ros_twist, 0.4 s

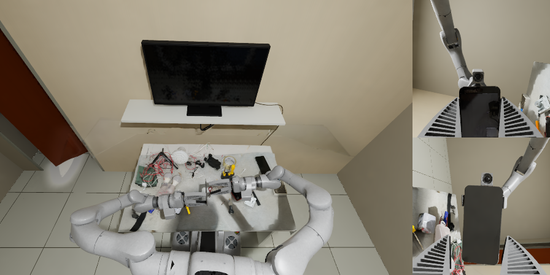R 414 4 266, -15 97 -18, 12 20 97, 81. L 346 46 274, 13 -99 11, -16 -13 -98, 61. Camera -78 30 1247, 66 3 -75, 8 -100 3

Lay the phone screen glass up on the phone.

right_twist: {linear: {x: -0.005, y: 0.007, z: 0.008}, angular: {x: 0.04, y: 0.02, z: -0.02}}
right_gripper: {position: 0.082}
left_twist: {linear: {x: 0.001, y: -0.002, z: 0.003}, angular: {x: -0.01, y: 0.00, z: 0.00}}
left_gripper: {position: 0.051}
